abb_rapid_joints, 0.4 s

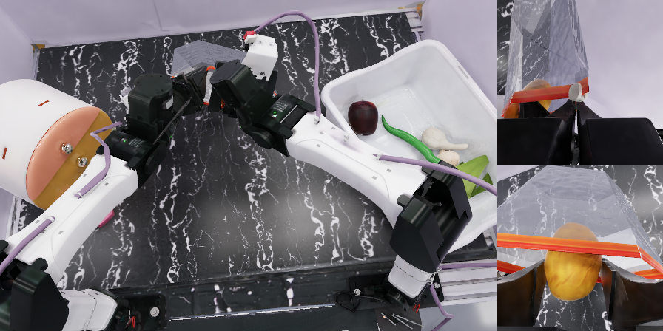R joints 44 109 93 -24 29 43, 422 13 183, 82 11 -56, -6 -95 -29, 66. L joints -28 92 66 1 -12 -118, 445 81 240, 89 -22 -39, 45 29 85, 1. Camera 17 10 825, 35 -2 -94, -9 -100 -1
T_ROB_R: MoveAbsJ [43.7,109.0,92.7,-24.0,28.6,43.4], vmax, fine, tool0;
T_ROB_R: g_MoveTo 65.9;
T_ROB_L: MoveAbsJ [-27.6,91.8,66.1,0.5,-11.8,-117.9], vmax, fine, tool0;
T_ROB_L: g_MoveTo 1.4;

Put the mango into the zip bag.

T_ROB_R: MoveAbsJ [43.3,109.6,92.8,-22.9,28.2,42.5], vmax, fine, tool0;
T_ROB_R: g_MoveTo 26.6;
T_ROB_L: g_MoveTo 0.0;
